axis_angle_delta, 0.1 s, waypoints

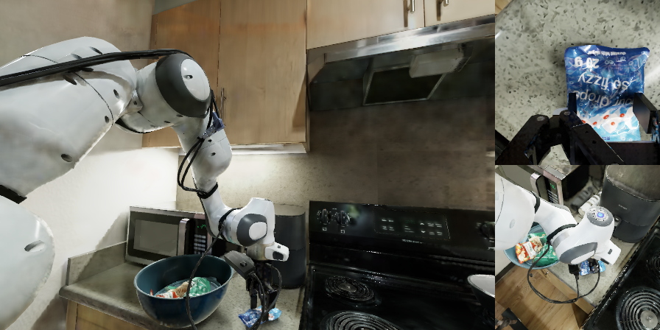R 584 -106 23, 0 0 -100, 62 79 0, 59. Camera -36 -300 428, 93 37 7, 37 -93 3

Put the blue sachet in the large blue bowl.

position: 0.2 0.1 -0.1; rotation: 0.88 -0.20 0.43 0.4; gripper: 0.8
